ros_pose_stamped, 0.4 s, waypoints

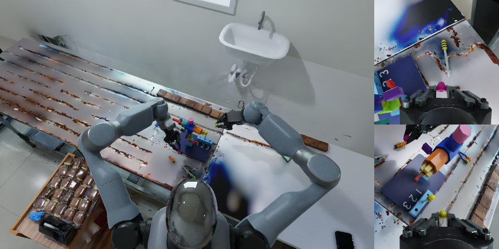R 590 -121 192, 30 47 -83, 88 20 43, 14. L 470 84 102, -24 -33 -91, -65 76 -10, 20. Camera -125 12 1229, 56 2 -83, 7 -100 2
right_pose: {position: {x: 0.5900, y: -0.1206, z: 0.1915}, orientation: {x: -0.564, y: -0.774, z: -0.289, w: 0.019}}
right_gripper: {position: 0.0136}
left_pose: {position: {x: 0.4704, y: 0.0836, z: 0.1020}, orientation: {x: 0.330, y: -0.920, z: 0.116, w: 0.174}}
left_gripper: {position: 0.0200}

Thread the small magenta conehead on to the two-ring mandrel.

right_pose: {position: {x: 0.6050, y: -0.0910, z: 0.1866}, orientation: {x: -0.650, y: -0.713, z: -0.248, w: 0.088}}
right_gripper: {position: 0.0001}
left_pose: {position: {x: 0.4710, y: 0.0837, z: 0.1020}, orientation: {x: 0.331, y: -0.919, z: 0.118, w: 0.178}}
left_gripper: {position: 0.0074}
